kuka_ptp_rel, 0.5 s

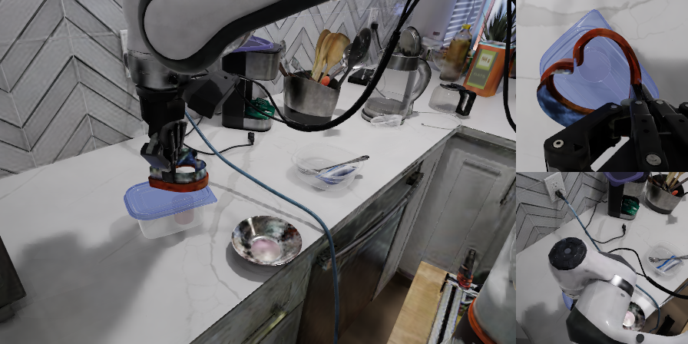R joints -4 4 24 -109 -1 116 -6, 557 194 141, 2 1 -100, -44 90 0, 3. Camera 143 513 470, 48 -70 -53, -80 -60 5

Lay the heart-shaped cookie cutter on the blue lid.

PTP_REL {A1 -0.18, A2 0.05, A3 0.05, A4 0.09, A5 0.35, A6 0.04, A7 -0.05}
GRIP(0.2)
